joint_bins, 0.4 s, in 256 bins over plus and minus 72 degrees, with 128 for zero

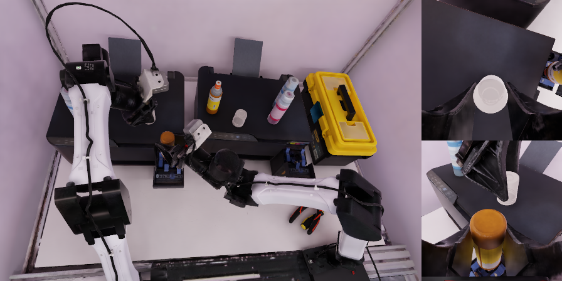R joints 58 118 78 44 16 0, 366 182 235, 75 66 6, 66 -75 -1, 35. L joints 1 124 131 -81 47 74, 457 214 236, 21 -74 -64, -97 -21 -8, 37. Camera 36 211 821, 46 -22 -86, -20 -97 15

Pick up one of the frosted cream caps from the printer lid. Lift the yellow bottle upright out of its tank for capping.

128 130 128 128 128 128 0 128 129 130 126 128 129 0
